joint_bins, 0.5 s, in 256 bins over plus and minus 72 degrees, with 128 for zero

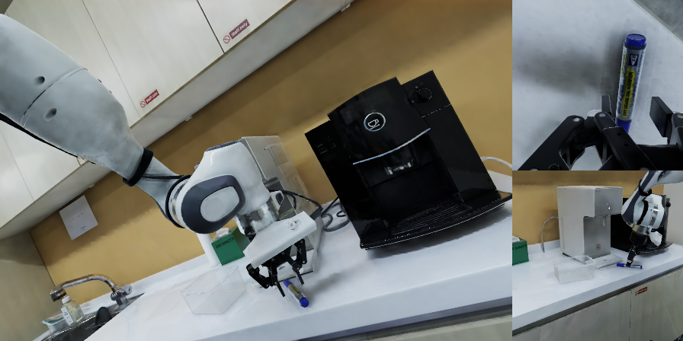R joints 22 11 -28 -137 38 157 -72, 545 -55 29, 25 13 -96, -54 84 -3, 45. Camera 35 -305 273, 93 36 3, 34 -83 -45

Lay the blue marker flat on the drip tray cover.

128 129 128 128 131 129 126 133
